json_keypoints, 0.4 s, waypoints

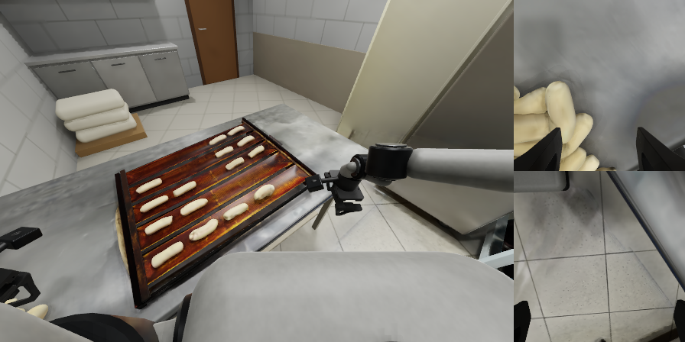R 361 -192 123, 3 -2 -100, 100 -1 3, 89. L 116 558 136, 2 1 -100, -8 -100 -1, 46. Base. Camera 64 59 568, 69 0 -72, 0 -100 0
{"right": {"points": [357.1, -190.0, 242.7, 306.4, -191.3, 121.0, 415.5, -192.8, 124.5]}, "left": {"points": [114.0, 556.8, 256.1, 113.7, 524.6, 135.8, 118.9, 590.6, 136.3]}, "base": [0.0, 0.0, 0.000]}

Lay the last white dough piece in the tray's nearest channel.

{"right": {"points": [357.1, -190.1, 242.7, 306.4, -191.4, 121.0, 415.5, -192.7, 124.5]}, "left": {"points": [84.7, 606.8, 257.9, 86.3, 576.1, 137.4, 86.7, 642.0, 138.6]}}
